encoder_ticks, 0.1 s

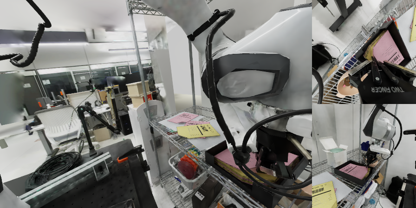R joints -5 40 -8 -111 41 152 -7, 624 -129 64, 18 19 -97, 63 73 26, 2. Camera 308 -266 342, 32 92 -23, 92 -36 -16
1989,2499,1953,788,2509,3775,1973,2

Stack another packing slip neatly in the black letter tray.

1991,2494,1952,782,2508,3776,1975,42
